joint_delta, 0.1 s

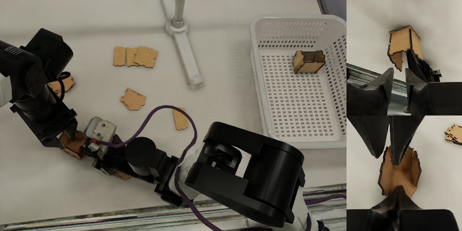R joints 63 126 43 71 -5 -1, 212 145 20, 36 91 -21, 93 -37 0, 0. L joints -24 91 63 -63 0 -66, 218 174 81, -2 1 -100, 66 -75 -2, 18. Camera 21 5 719, 37 -9 -93, -2 -100 9

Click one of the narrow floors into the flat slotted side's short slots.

R501500495482507500500 L509465478499502353501
